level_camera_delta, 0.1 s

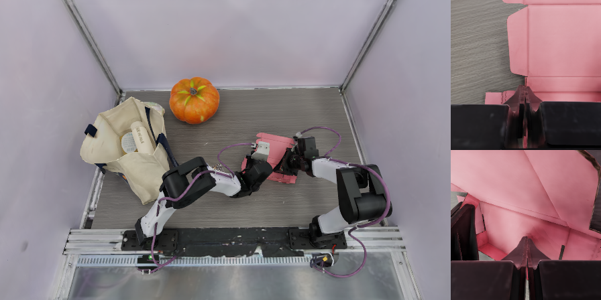R 198 944 452, -42 78 46, 82 54 -16, 0. L 116 928 493, 22 34 92, 97 2 -24, 1. Camera 962, -2 87 50, 100 2 0

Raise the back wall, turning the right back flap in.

R508510493495501495500 L500500500500500500499
